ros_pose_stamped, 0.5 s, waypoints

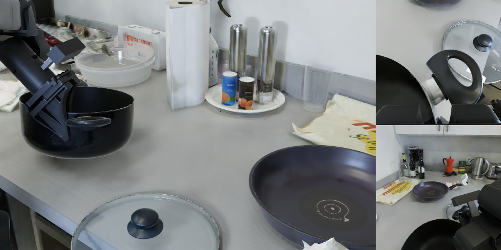R 237 294 108, 55 -41 -72, -51 -85 10, 7. Camera 195 -514 504, 31 84 -44, 94 -35 0
pose: {position: {x: 0.2371, y: 0.2942, z: 0.1076}, orientation: {x: 0.899, y: -0.232, z: 0.344, w: 0.142}}
gripper: {position: 0.0069}

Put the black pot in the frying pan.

pose: {position: {x: 0.2503, y: 0.3100, z: 0.1468}, orientation: {x: 0.881, y: -0.277, z: 0.378, w: 0.067}}
gripper: {position: 0.0000}
